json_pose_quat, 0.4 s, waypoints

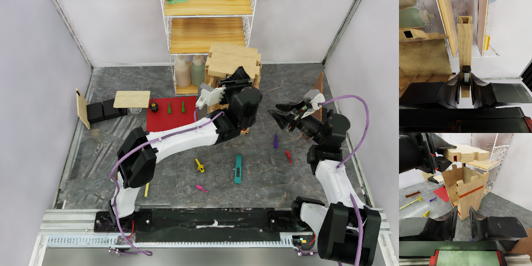R 312 -219 241, 71 70 6, 70 -71 1, 30. L 390 -93 328, 98 22 -2, 5 -9 99, 20. Camera -189 12 955, 50 2 -87, 0 -100 -3
{"right": {"position": [0.312, -0.219, 0.241], "rotation": [0.274, -0.634, -0.262, -0.674], "gripper": 0.030}, "left": {"position": [0.390, -0.093, 0.328], "rotation": [0.410, 0.475, 0.536, 0.565], "gripper": 0.020}}

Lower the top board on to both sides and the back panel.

{"right": {"position": [0.311, -0.219, 0.240], "rotation": [0.275, -0.634, -0.262, -0.674]}, "left": {"position": [0.385, -0.101, 0.321], "rotation": [0.436, 0.441, 0.556, 0.553], "gripper": 0.000}}
